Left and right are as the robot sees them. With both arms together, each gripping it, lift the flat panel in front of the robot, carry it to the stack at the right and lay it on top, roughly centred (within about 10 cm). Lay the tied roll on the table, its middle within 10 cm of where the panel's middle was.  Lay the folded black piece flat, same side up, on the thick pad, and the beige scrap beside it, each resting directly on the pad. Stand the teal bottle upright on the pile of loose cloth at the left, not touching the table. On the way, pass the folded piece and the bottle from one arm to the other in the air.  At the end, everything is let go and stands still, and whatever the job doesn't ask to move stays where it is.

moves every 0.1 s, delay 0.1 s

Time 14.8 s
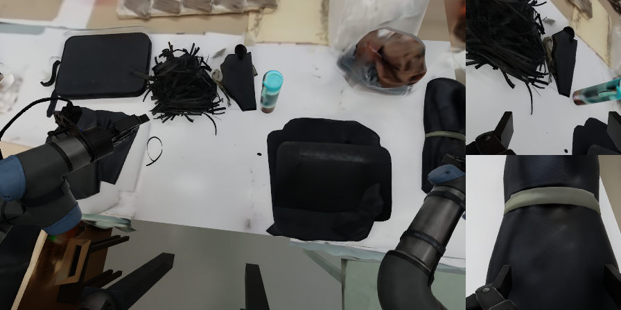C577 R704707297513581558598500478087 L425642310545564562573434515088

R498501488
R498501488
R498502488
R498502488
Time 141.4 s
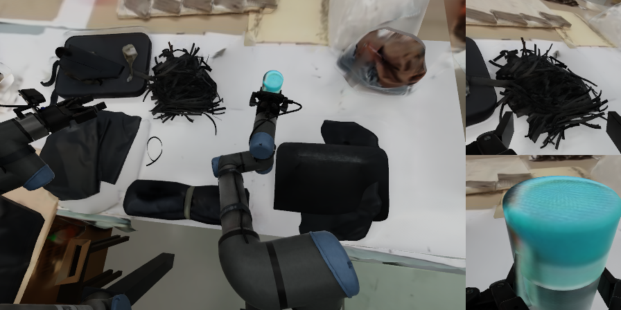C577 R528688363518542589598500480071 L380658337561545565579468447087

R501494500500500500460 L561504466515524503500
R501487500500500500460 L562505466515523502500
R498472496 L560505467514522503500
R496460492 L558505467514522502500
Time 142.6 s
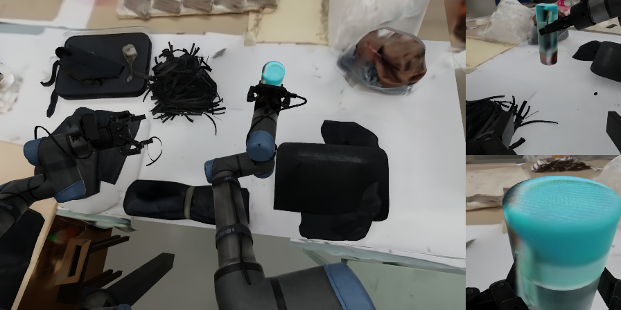C577 R525668357518543589598500480071 L424661314589531534536499407087

R500498500
R500498500
R500498500
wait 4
R492497497500498500490
R484495494500495500490
R467490486500489500490
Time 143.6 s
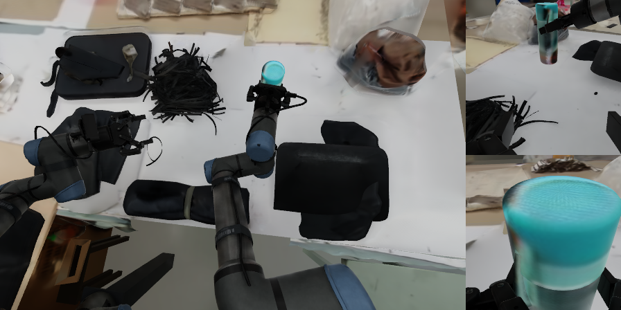C577 R524667357517542589598500481071 L424661314589531534536500407087

R457487482500486500490
R442483475500480500490
R435481473500478499490
R428483470500473499490
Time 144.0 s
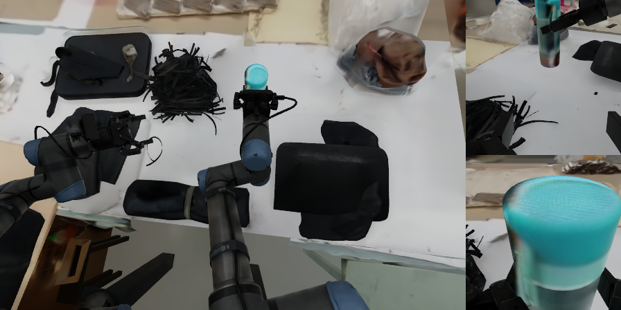C577 R507662350500542591600500500071 L424661314589531534536500407087

R427485470500471500490
R430491471500467500490
R432493472500466500490
R436498475500466500490
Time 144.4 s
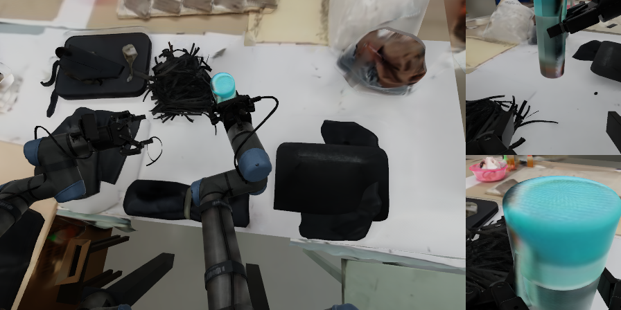C577 R481657339466542584593500537071 L424661314589531534536500407087

R439498476500467500490
R441500477500467500490
R441503477500466500490
R448503480500470500490
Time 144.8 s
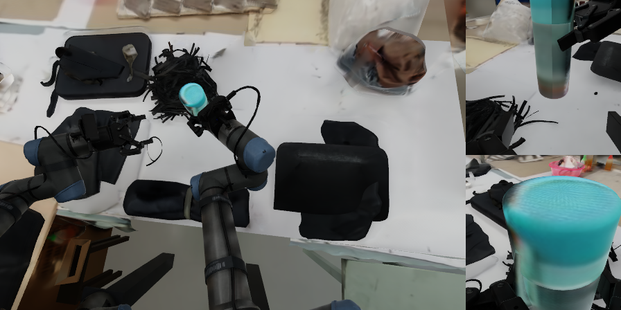C577 R458655330434542562569500573071 L424661314589531534536500407087

R455503482500474500490
R468504487499482500490
R477504490499487500490
R490504496500494500490
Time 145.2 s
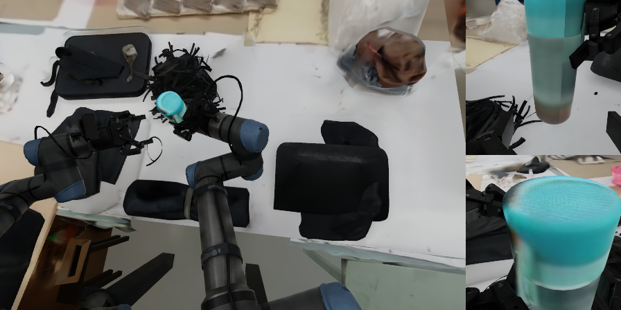C577 R443655323419542540544500590071 L424661314589531534536500407087

R495503498
R499503500
R500502500
R500502500
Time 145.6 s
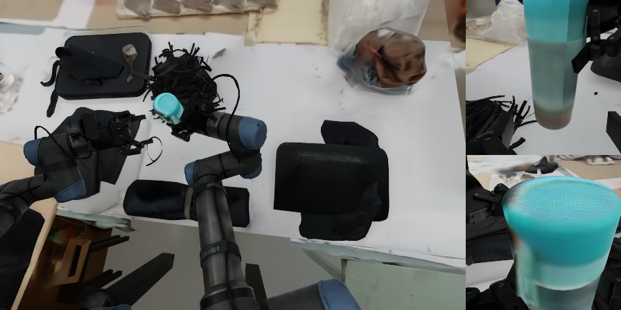C577 R441656323417542537541500591071 L424661314589531534536500407087

R500502500
R500502500
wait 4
L506503502
L513505505
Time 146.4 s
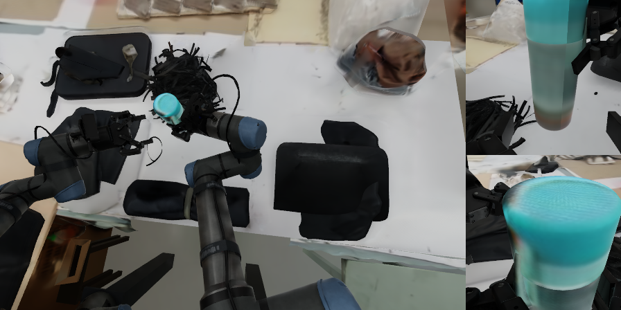C577 R441656323417542537541500591071 L424661314589531534536500407087

L525511510
L532514513
L537516514
L537515514
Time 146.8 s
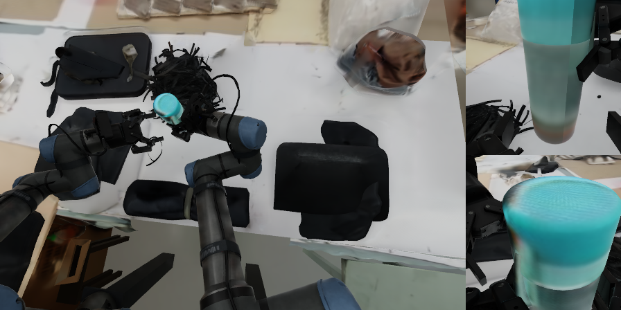C577 R441656323417542537541500591071 L433664317589531535536500407087

L533514513
L529513512
L521510509
L517508507
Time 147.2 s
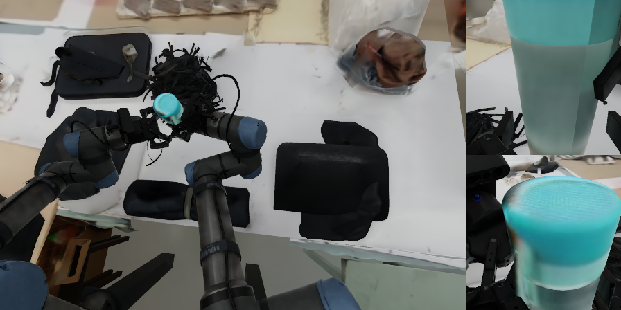C577 R441656323417542537541500591071 L445668321589531534536500407087

L508505504500501500460
L504503502500501500460
L500502500500500500460
L499501500500500500460
